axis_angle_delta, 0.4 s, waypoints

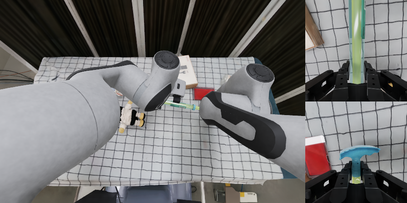R 527 -270 91, 1 -1 -100, -99 11 -1, 15. L 551 -22 91, 3 1 -100, -99 10 -3, 25. Camera 298 -3 724, 36 2 -93, 9 -100 1

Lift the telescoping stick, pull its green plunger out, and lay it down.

right position: -0.8 -0.5 3.0; rotation: 0.32 0.47 0.82 0.5; gripper: 0.0
left position: -0.8 -0.5 3.0; rotation: -0.36 0.92 0.11 1.8; gripper: 0.0
